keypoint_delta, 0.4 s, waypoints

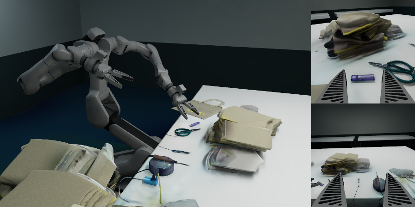R -152 423 1473, 87 38 -31, -35 3 -94, 119. L 240 742 1804, 56 56 -61, -74 0 -67, 103. Camera 808, 0 34 94, 100 0 0

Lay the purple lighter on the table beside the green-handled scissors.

L497471508498499497504498505
